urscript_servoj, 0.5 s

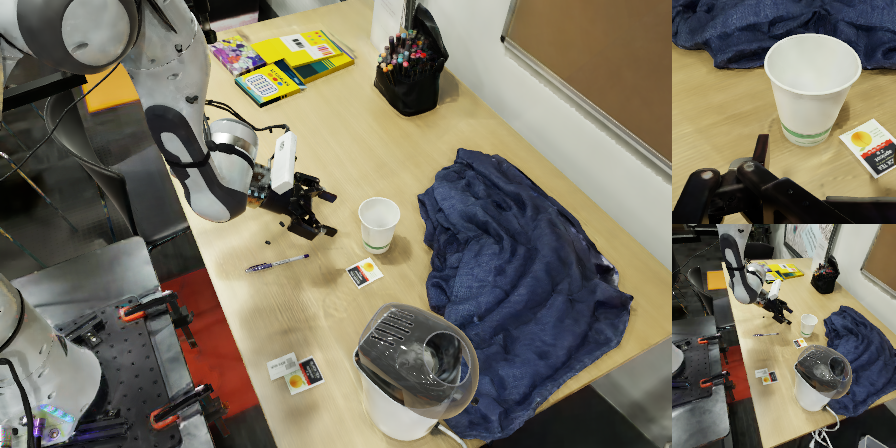R joints 23 35 0 -129 -119 130 -17, 575 111 106, 76 -39 -51, -46 -89 -2, 88. Camera 261 -475 904, 30 55 -78, 88 -47 0
servoj([0.4078, 0.6049, 0.0048, -2.2531, -2.0812, 2.2725, -0.2951])
rq_move(0)

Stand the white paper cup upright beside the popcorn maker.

servoj([0.4060, 0.6003, 0.0059, -2.2581, -2.1104, 2.2984, -0.3109])
